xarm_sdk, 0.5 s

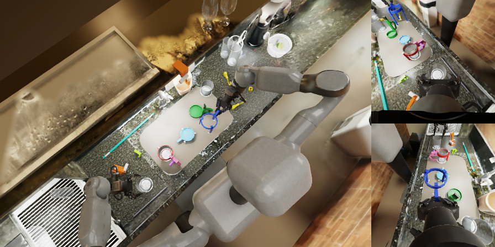R 339 -255 115, -7 49 -87, 99 16 1, 12. L 289 316 87, -24 -43 -87, -87 50 0, 89. Camera 132 133 1272, 23 -18 -96, -62 -79 0
right.set_servo_cartesian([339.3, -254.6, 114.5, 179.7, -29.6, 99.4])
right.set_gripper_position(114)
left.set_servo_cartesian([289.2, 315.7, 87.3, -179.7, -29.7, -119.9])
left.set_gripper_position(845)

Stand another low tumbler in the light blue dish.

right.set_servo_cartesian([339.3, -254.4, 114.6, 179.6, -29.6, 99.4])
right.set_gripper_position(0)
left.set_servo_cartesian([283.5, 306.2, 70.4, -179.8, -29.8, -119.9])
left.set_gripper_position(850)
